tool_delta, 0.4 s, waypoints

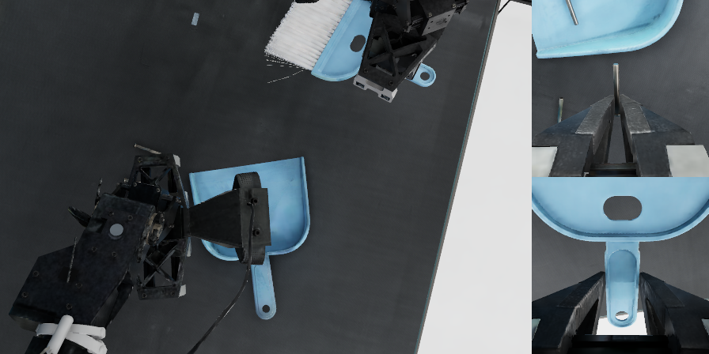R 154 600 228, 8 100 -5, 50 0 87, 24. L -120 630 25, 0 100 2, 6 2 -100, 2. Camera 693, -1 99 14, 100 1 0

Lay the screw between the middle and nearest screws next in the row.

R500500500500500500476 L426521509498501531498
